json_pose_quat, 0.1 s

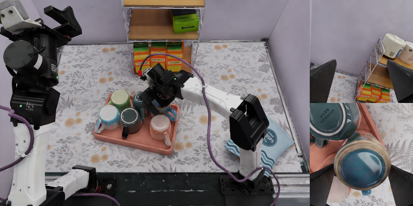R 309 21 119, 33 33 -88, 71 -71 1, 90. L 309 293 574, 96 15 25, 5 -93 35, 90. Camera -185 26 975, 50 2 -86, 0 -100 -3
{"right": {"position": [0.309, 0.021, 0.119], "rotation": [0.089, -0.897, -0.372, -0.223], "gripper": 0.090}, "left": {"position": [0.309, 0.293, 0.574], "rotation": [0.086, 0.590, 0.160, 0.787], "gripper": 0.090}}

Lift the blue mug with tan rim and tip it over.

{"right": {"position": [0.314, 0.023, 0.105], "rotation": [0.087, -0.901, -0.360, -0.224]}}
